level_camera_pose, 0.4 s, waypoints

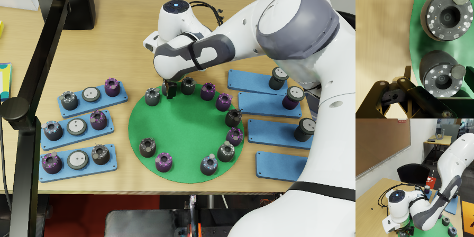R 39 855 666, 0 100 0, 16 0 -99, 75. Camera 877, 7 84 54, 100 -9 0
R510714416500600500516500401075

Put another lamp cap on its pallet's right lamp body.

R506703414500600500519500402082
